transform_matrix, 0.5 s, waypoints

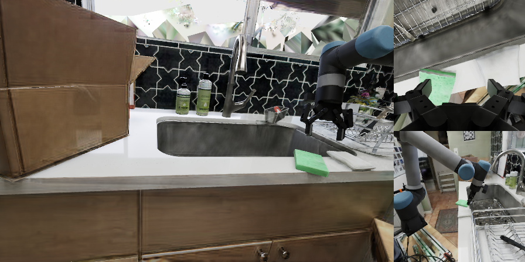R 383 -190 69, -15 37 -92, -92 -40 -1, 85. Camera 427 519 241, 49 -81 -33, -83 -55 10
matrix: 0.371 -0.916 -0.155 0.383 -0.839 -0.402 0.366 -0.190 -0.398 -0.006 -0.918 0.069; gripper: 0.085

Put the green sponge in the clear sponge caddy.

matrix: 0.163 -0.984 -0.075 0.415 -0.898 -0.179 0.401 -0.156 -0.408 0.002 -0.913 0.077
